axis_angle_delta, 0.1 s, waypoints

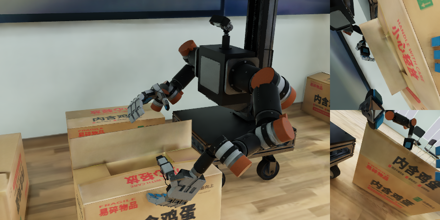R 430 91 514, -35 67 -66, -94 -27 22, 142, tips -102 -34 150, -164 -201 127, -136 -221 123, -106 -238 122. L 570 556 452, -1 -97 22, -10 -22 -97, 144, tips -104 36 147, -158 206 126, -127 221 126, -93 232 128. Camera 938 1619 1111, -32 -88 -34, -94 34 0

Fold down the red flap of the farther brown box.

right position: -0.2 1.5 -3.5; rotation: -0.99 0.06 0.10 2.7; gripper: 14.2; thumb: 0.0 -0.1 0.0; index: 0.1 0.1 0.1; middle: 0.0 0.0 0.0; ring: -0.1 -0.1 -0.1
left position: -0.7 1.2 -1.7; rotation: 0.75 -0.49 0.44 0.7; gripper: 14.4; thumb: 0.0 0.0 0.0; index: -0.1 0.1 -0.1; middle: -0.1 0.1 -0.1; ring: -0.1 0.1 -0.1
